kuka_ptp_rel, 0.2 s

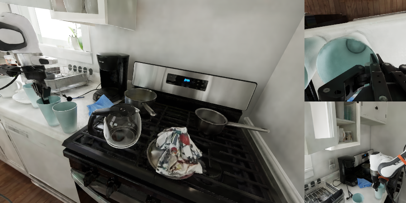R joints 4 -20 15 -152 -3 130 21, 378 100 106, 0 -12 -99, 0 99 -12, 3. Camera 149 -575 423, 81 40 -44, 49 -87 11

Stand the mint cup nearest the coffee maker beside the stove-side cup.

PTP_REL {A1 -0.03, A2 0.07, A3 0.00, A4 0.07, A5 -0.02, A6 0.00, A7 -0.03}
GRIP(0.4)
